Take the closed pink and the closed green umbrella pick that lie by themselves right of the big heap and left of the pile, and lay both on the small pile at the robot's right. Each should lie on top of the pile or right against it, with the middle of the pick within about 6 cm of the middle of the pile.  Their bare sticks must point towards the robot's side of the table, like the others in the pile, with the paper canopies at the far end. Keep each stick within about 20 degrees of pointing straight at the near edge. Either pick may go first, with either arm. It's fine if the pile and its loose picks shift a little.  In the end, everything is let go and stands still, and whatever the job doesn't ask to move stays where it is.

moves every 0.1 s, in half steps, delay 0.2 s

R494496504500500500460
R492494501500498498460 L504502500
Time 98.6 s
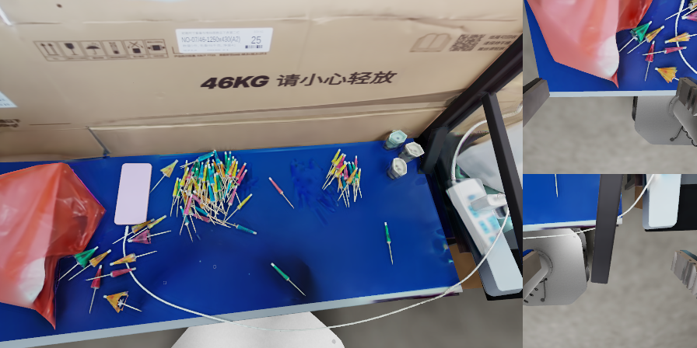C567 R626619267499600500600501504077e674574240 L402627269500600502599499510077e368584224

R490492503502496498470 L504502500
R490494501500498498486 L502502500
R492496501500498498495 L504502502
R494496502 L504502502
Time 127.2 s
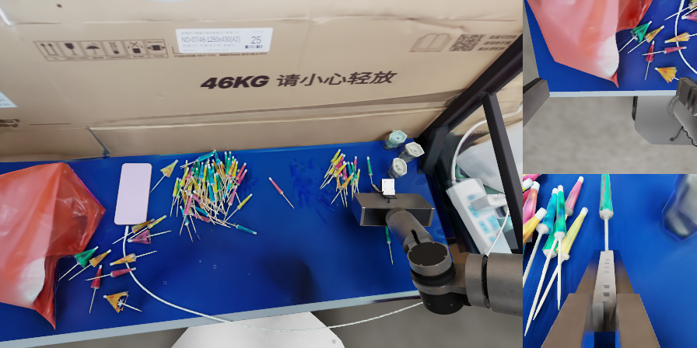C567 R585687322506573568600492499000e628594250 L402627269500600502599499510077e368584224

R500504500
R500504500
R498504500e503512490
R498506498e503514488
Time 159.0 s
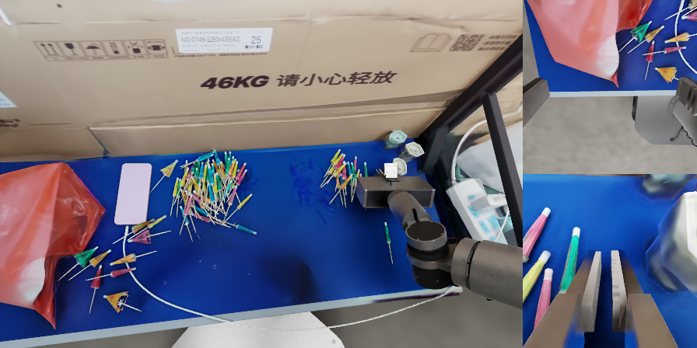C567 R590689334509571570599488499006e623598247 L402627269500600502599499510077e368584224

R500504502
R500502502
hold
hold
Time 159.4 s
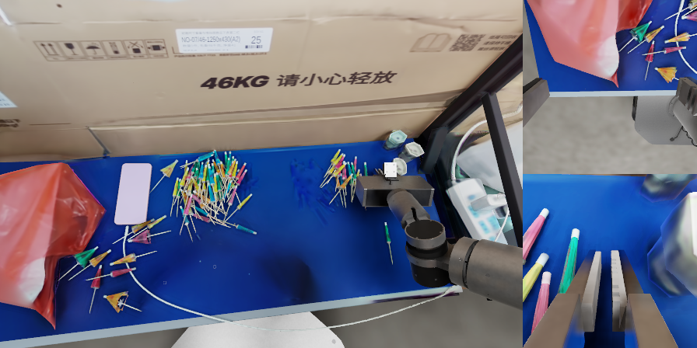C567 R590690335509571570599488499006e622599247 L402627269500600502599499510077e368584224

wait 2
R500502500
R500504500
R498506500
R498506500
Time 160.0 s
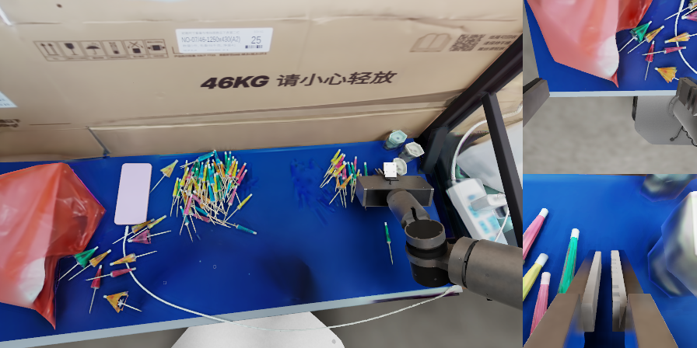C567 R590690335509571570599488499006e621599247 L402627269500600502599499510077e368584224

R498506500
R500504500
hold
R498504500
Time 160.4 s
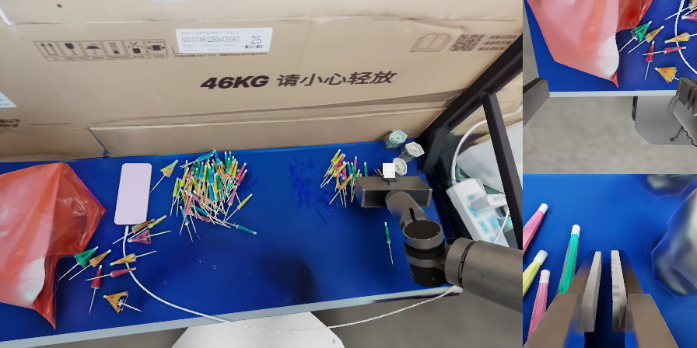C567 R590691335509571570599487499006e620599246 L402627269500600502599499510077e368584224

R498504500
R498504500
R498504502
R498504500
